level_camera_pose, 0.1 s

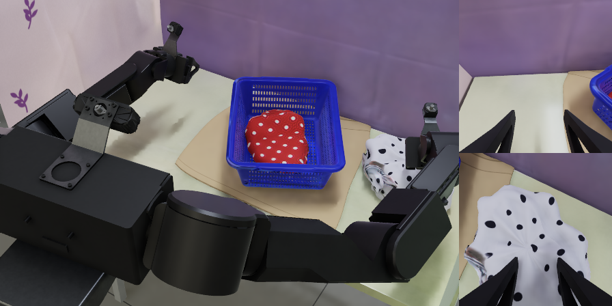R 430 919 1014, 4 77 64, 100 -1 -5, 45. L -109 865 1315, 50 46 74, 83 0 -56, 55. Base. Camera 1027, 0 66 75, 100 0 0
R607730503504577564600499495045 L473716579550546574583500444055 B500500500

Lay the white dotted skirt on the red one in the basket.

R608731504504577564600499495046 L473716579550546574583500444056
